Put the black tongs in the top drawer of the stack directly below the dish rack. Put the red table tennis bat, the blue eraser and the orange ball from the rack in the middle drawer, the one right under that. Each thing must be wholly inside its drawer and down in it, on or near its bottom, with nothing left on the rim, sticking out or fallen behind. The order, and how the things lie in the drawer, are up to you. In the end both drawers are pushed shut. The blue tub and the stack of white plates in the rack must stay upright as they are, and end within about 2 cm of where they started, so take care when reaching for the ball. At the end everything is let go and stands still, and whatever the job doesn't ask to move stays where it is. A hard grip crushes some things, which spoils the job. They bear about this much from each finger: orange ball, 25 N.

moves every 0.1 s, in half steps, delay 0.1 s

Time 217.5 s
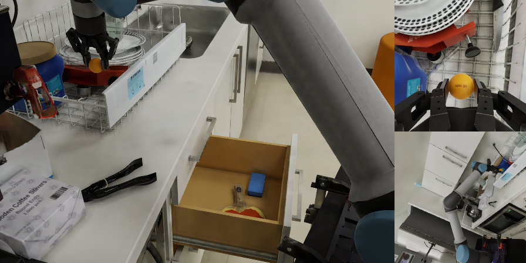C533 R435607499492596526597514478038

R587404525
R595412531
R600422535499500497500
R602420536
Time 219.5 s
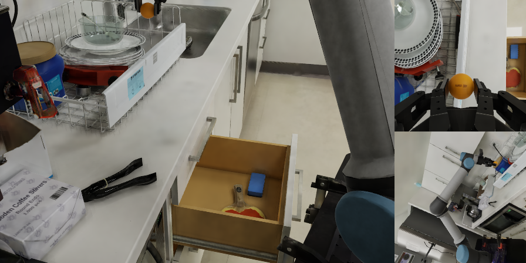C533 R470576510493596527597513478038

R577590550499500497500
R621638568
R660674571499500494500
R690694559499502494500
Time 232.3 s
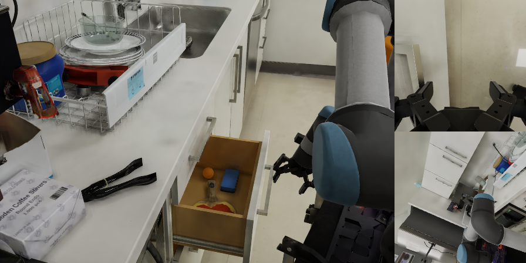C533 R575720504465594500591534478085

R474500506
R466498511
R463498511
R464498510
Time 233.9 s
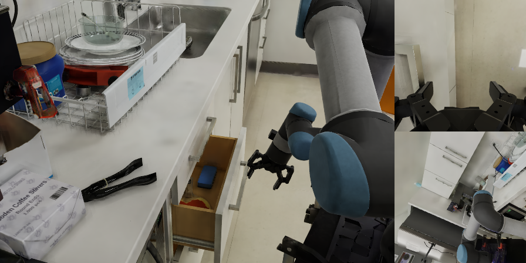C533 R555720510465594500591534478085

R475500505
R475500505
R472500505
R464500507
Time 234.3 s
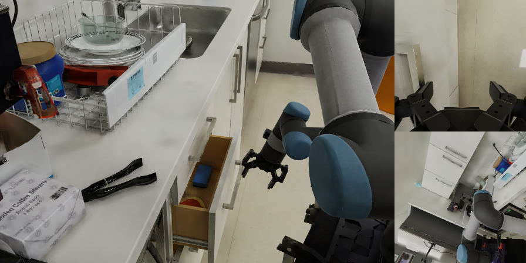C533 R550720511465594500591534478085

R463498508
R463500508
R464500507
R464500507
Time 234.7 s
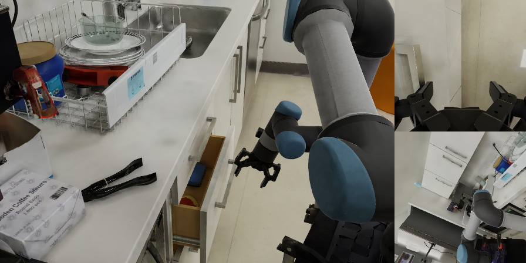C533 R544720512465594500591534478085

R464500507
R475500505
R475500505
R472500505
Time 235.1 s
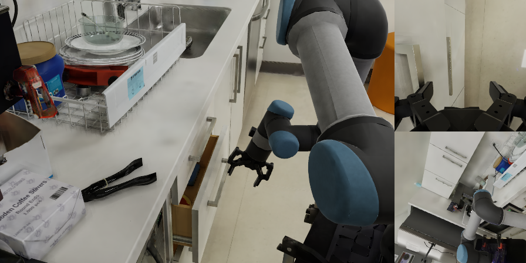C533 R539720513465594500591534478085

R464500507
R464498507
R464498507
R464500507
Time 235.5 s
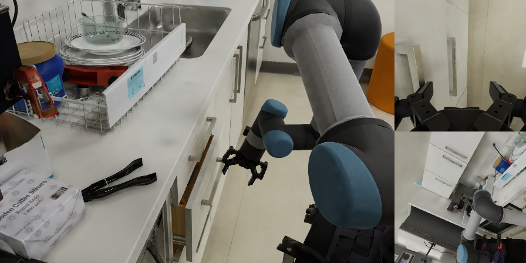C533 R534720515465594500591534478085

R464500507
R464500507
R475500505
R479500503
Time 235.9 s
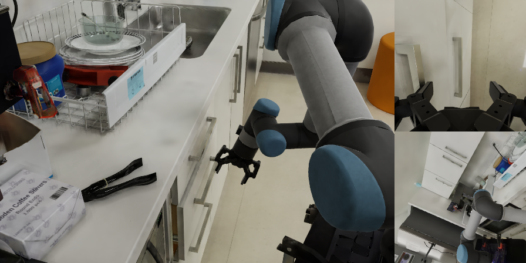C533 R528720516465594500591534478085

R481500504
R479500503
R481500504
R484500501
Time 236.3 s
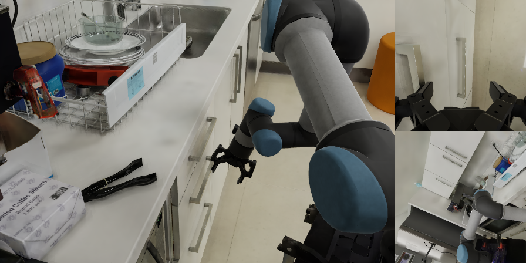C533 R525720517465594500591534478085

R486500503
R488500499
R490500500
R519466494
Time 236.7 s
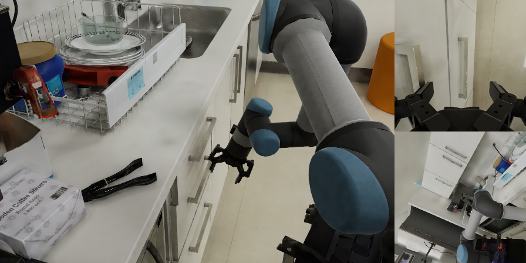C533 R524720517465594500591534478085

R545434487499498504500
R551398489500498514500
R536388498501498523500
R518378502504498529500
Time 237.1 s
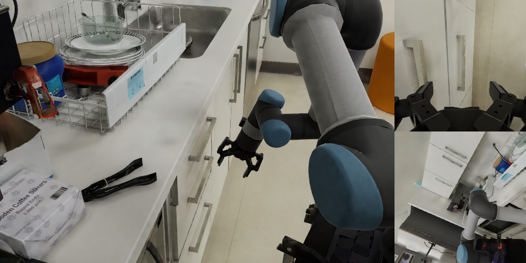C533 R531709515461592499590538478085

R511376502505498532500
R498376506503498534500
R492378509503498531500
R465388515503498521500
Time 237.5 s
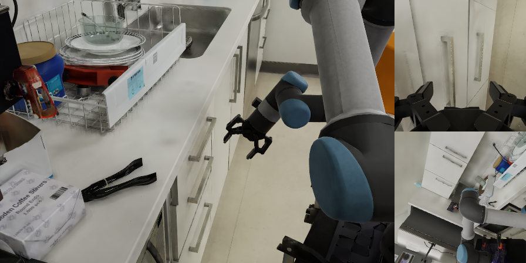C533 R532688515443582500581556480085

R444396518502498511500
R453436512
R479468505
R499492502
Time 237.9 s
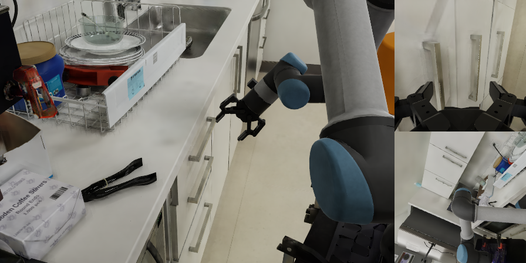C533 R525673517437578500577562481085

R499492502
R499494502
R499496502
hold
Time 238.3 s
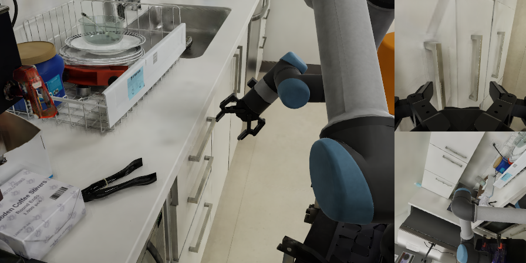C533 R525673518437578500577562482085

hold
R492506502
R482514502
R474520502
R472524502
R473526501
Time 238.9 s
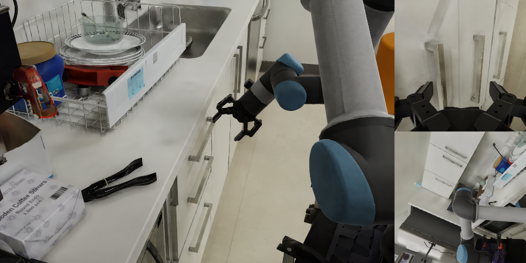C533 R522674518437578501577562482085

R480520501
R486518500
R488518499
R486522500
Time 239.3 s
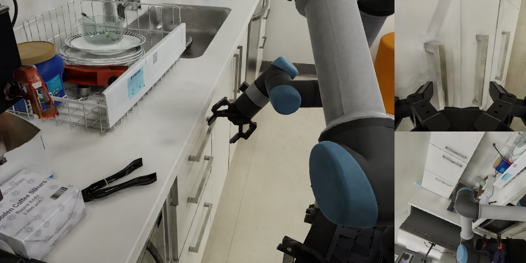C533 R518677518437578501576562482085

R487522498
R488520499
R491518499
R504512498
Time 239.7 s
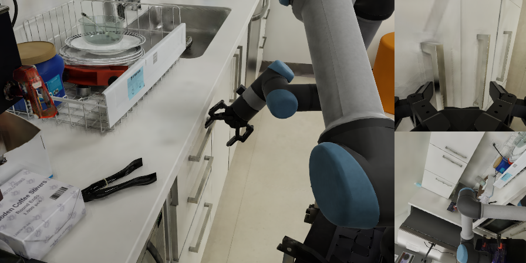C533 R516679518437578501576562482085

R513510495
R525508493
R529504493
R534504492
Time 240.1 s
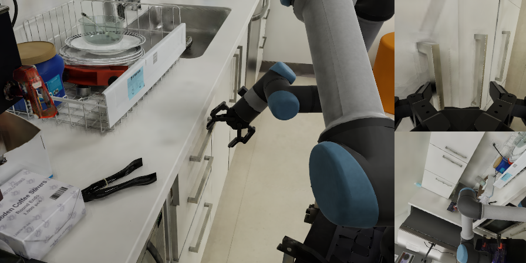C533 R518680518437578501576562482085

R536504490
R536504490
R537504489
R537504489
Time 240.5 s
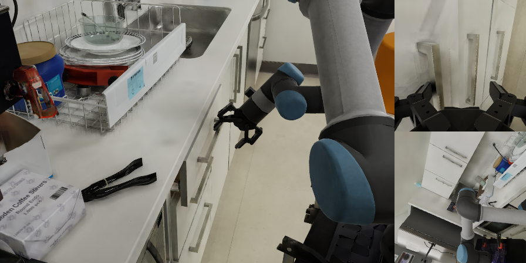C533 R524680516437578501576562482085

R533504491
R533504491
R533504491
R536504490
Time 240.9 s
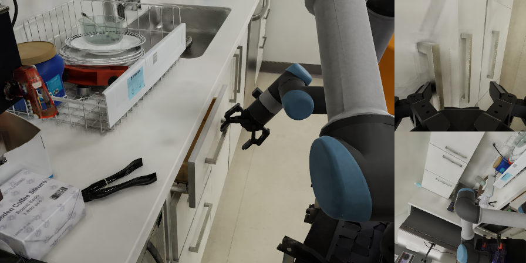C533 R529680515437578501576562482085

R536504490
R537504489
R538504490
R538504490
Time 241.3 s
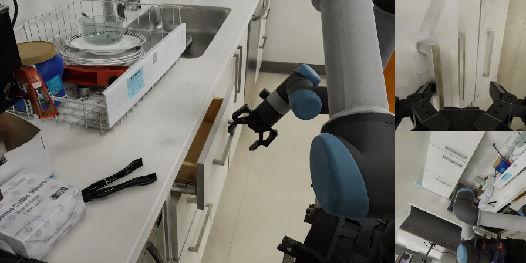C533 R535680514437578501576562482085

R536504490
R536504490
R536504490
R537504489
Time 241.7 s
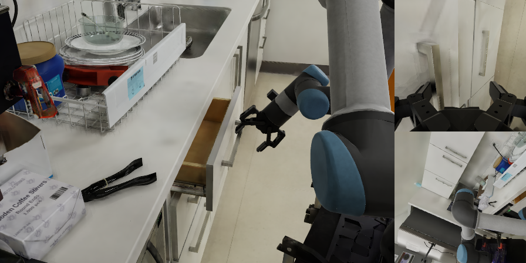C533 R541680512437578501576562482085

R537504489
R537504489
R537504489
R537504489
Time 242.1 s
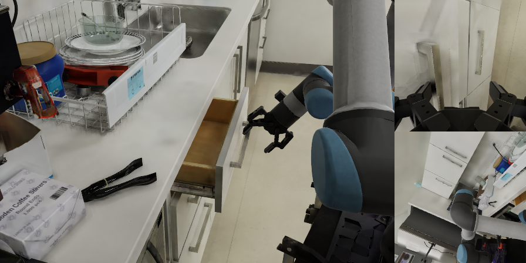C533 R546680511437578501576562482085

R536504490
R534504489
R536504490
R537504489
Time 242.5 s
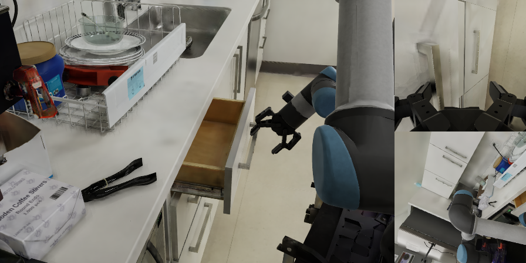C533 R552680510437578501576562482085

R537504489
R537504489
R537504489
R537504489
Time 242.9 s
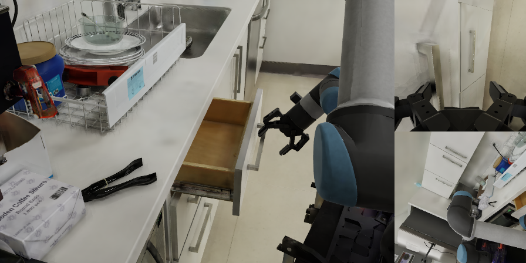C533 R558680508437578501576562482085

R534504489
R534504489
R534504489
R537504489
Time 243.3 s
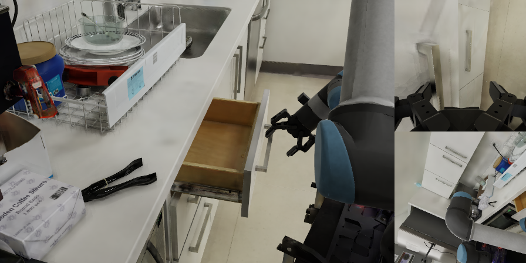C533 R564680507437578501576562482085

R537504489
R537504489
R537504489
R537504489
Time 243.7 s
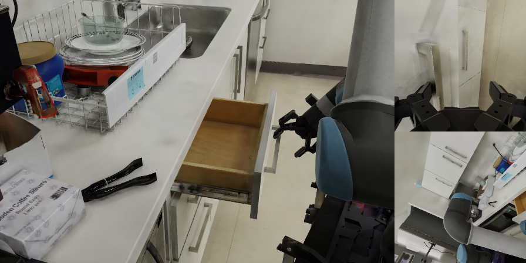C533 R570680505437578501576562482085

R537504489
R531504490
R528504490
R522504493
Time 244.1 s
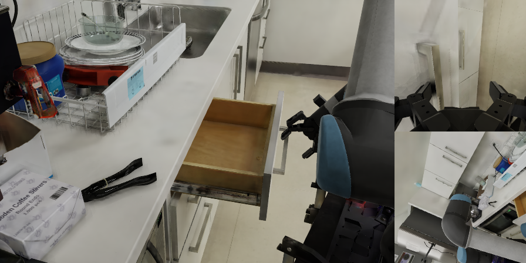C533 R575680504437578501576562482085

R517504492
R531464494
R549424495
R543386498
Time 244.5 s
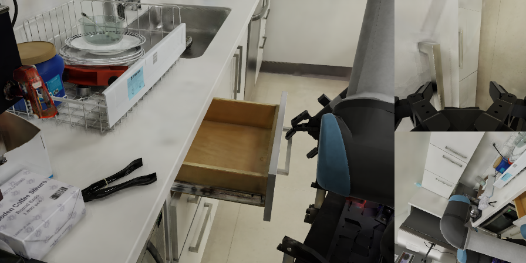C533 R579677503437578501576562482085

R518382498501502498500
R486382488497508493500
R469388479495512489500
R445402460492520483500
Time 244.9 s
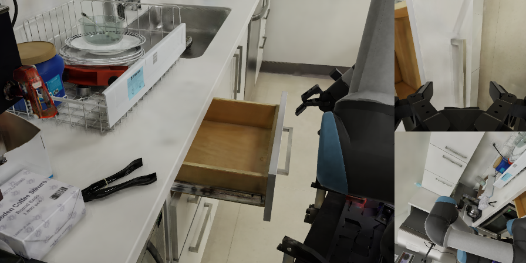C533 R583658503438578502577561481085

R432414451492524480500
R421424441490528476500
R420426443488528475500
R420428440489530473500
